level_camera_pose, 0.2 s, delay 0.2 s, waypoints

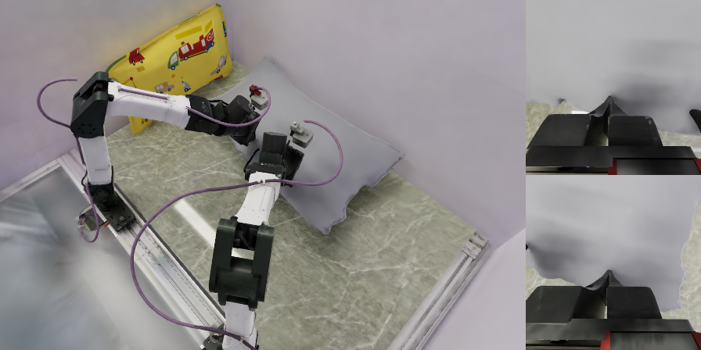R 77 815 558, 42 66 62, 83 -1 -55, 0. L -30 808 694, 52 63 57, 73 1 -68, 0. Camera 951, 0 83 56, 100 0 0
R519704390542566562583499445000 L493702423552563557573501432000

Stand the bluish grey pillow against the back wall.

R516703383525589537582500443000 L489702419532588535572501430000
